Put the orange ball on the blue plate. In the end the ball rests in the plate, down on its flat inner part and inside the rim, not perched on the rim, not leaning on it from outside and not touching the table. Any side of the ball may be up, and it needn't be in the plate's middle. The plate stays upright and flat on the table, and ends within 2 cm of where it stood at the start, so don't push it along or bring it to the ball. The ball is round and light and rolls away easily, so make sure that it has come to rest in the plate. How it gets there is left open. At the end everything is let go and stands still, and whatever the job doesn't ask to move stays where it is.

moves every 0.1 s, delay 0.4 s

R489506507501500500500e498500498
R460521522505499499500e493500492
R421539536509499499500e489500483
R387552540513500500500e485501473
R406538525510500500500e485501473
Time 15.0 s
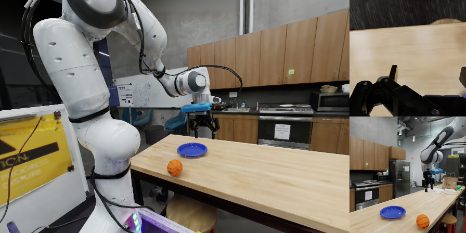C512 R527572410500599484420509559088e446454348

R408532512511501501500e485501467
R432519502510502501500e487502468
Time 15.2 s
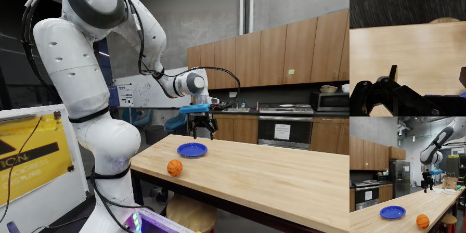C512 R523575413501599486419509559088e446454348

R454510499508503501500e490502472
R473502497505502501500
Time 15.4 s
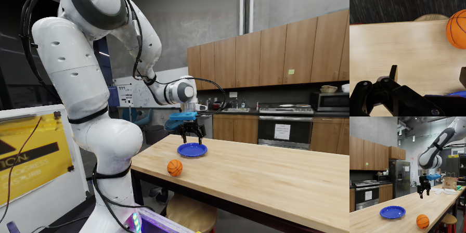C512 R503586421501600492418506558088e445454346

R488496498504502500500
R495495500503502500500
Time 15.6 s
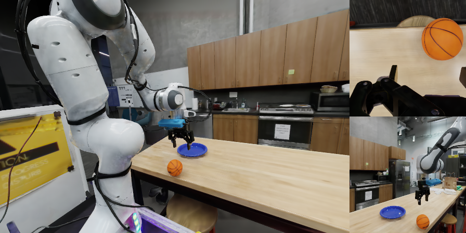C512 R493590423501600495418503558088e444454344

R496495500503502500500
R496496500
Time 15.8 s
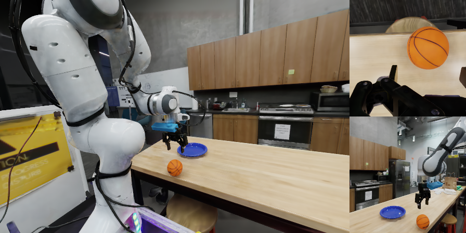C512 R489592422500600497418502558088e443454342

R496497499
R497498499
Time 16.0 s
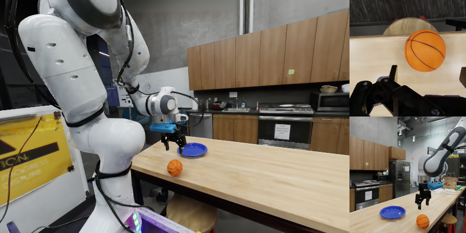C512 R487592422500600498419502558088e443454341

R498499500
hold
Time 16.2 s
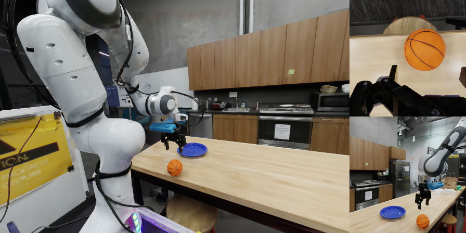C512 R487591422501600499419501559088e442455340

hold
hold
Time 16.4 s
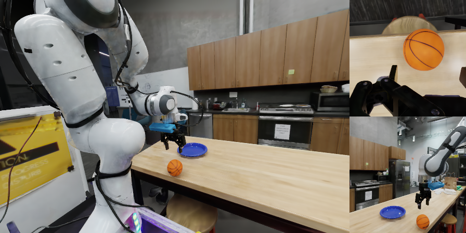C512 R487591422501600500419501559088e442455339

hold
R500515501
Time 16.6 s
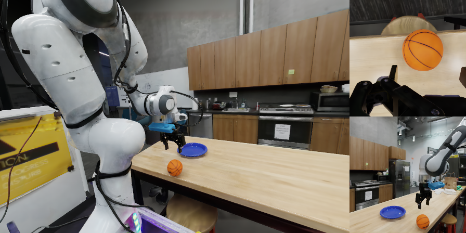C512 R486591422500600500420500559088e442455338

R499529502
R499543501
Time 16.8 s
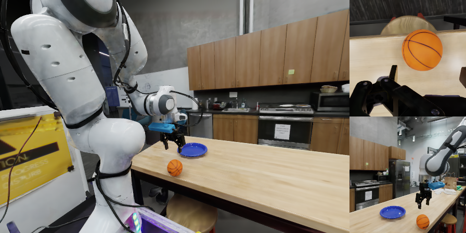C512 R486591422500600501420500559088e442455338

R499550501
R501544501
R502539501497499501500
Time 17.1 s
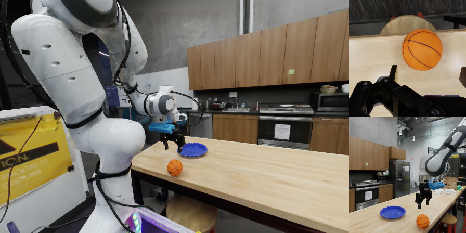C512 R486592422501600502420500560088e442455339

R503534501
R504530502
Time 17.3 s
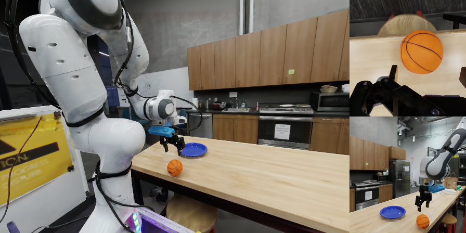C512 R486597422501600503420499560088e444454343

R505526502
R506520503
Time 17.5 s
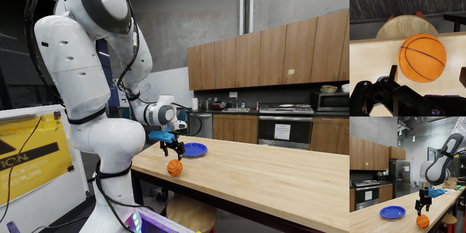C512 R485603422500600502420499560088e447454349

R506517503
R506515503
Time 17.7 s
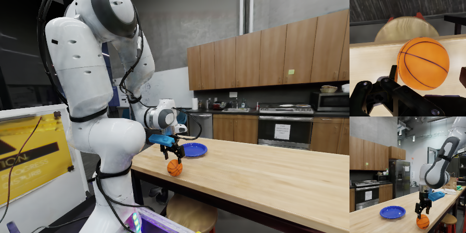C512 R485608422500600502421499561088e449455356

R505515503
R505515503
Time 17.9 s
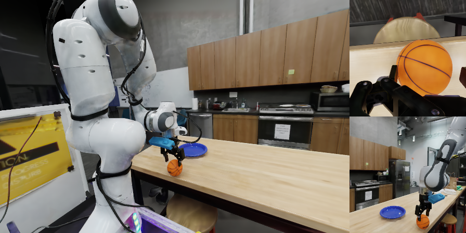C512 R484610422500600501421499561088e450455358

R505516503
R505515503
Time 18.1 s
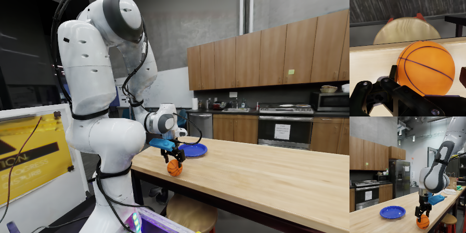C512 R485612422500600501421499561088e451456361

R504512503
R504509503
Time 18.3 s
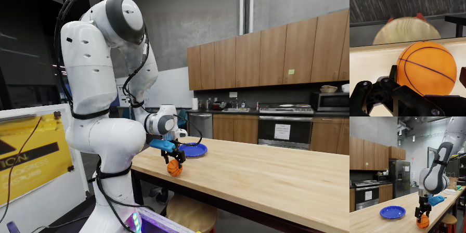C512 R485613422500600501421499561088e452456363

R504506503
R504505503
